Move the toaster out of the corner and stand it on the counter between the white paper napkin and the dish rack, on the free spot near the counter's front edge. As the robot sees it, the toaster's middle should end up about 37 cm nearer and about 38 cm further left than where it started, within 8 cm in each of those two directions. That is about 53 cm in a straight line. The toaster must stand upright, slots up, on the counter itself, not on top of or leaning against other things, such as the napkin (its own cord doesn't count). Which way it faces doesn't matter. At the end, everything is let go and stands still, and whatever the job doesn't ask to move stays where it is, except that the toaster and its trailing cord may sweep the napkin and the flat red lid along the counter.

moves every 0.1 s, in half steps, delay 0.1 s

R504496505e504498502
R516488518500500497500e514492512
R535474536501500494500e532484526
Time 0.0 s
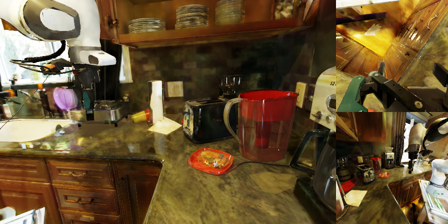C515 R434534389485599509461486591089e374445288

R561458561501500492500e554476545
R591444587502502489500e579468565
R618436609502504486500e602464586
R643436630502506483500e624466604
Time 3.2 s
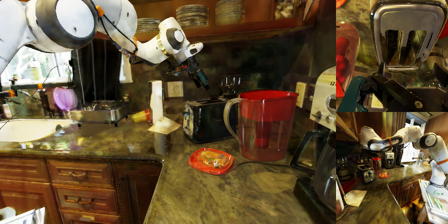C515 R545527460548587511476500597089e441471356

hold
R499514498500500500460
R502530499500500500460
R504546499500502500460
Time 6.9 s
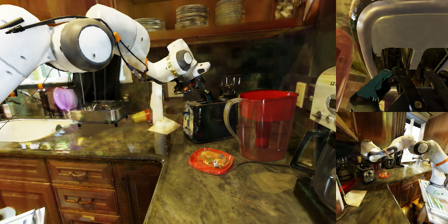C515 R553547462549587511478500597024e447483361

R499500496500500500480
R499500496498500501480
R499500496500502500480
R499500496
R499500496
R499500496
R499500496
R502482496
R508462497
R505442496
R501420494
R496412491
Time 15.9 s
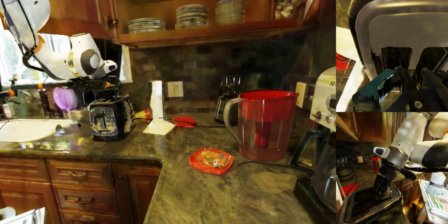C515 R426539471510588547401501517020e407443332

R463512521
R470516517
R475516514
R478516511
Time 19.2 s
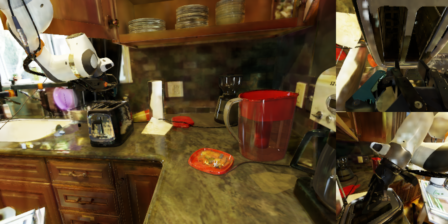C515 R422534479510582556402500518041e407444334

R491488409480498503500
R488488398480500503500
R489502396480500503500
R490518397480498503500
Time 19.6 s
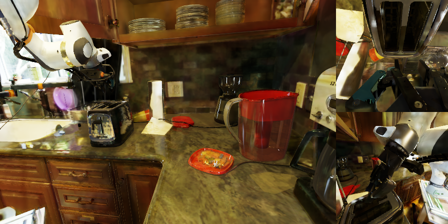C515 R421522475510582556402500518041e404441327

R491540412480498503500
R493556428481498504500
R494566439481498504500
R496570445481498504500
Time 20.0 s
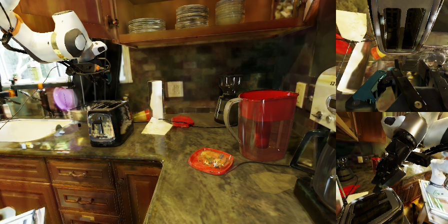C515 R420517470511582556402500518041e400440320

R496568448481498504500
R495566451481498504500
R496554458485498504500
R498532471490500503500
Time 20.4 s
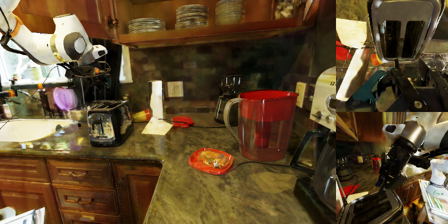C515 R420523466509585552402500518041e400440320

R500514483
R500500493
R500496500
R500496503
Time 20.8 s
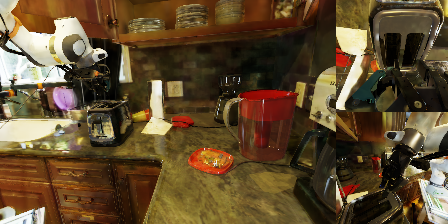C515 R420526463508587549402500518041e400440319

R501498504
R501500504
R501500504
R501500504
R501500504
R501500504
R501500504
R498500504
R498500504
R498500504
R498500504
R498500504
R498500504
R498500504
R500500503
R500502503
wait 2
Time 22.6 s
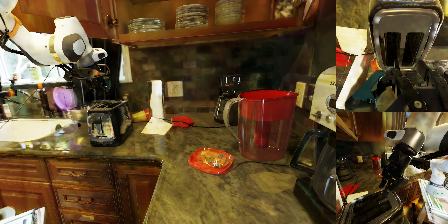C515 R420526463508587549402500518041e400439319

done
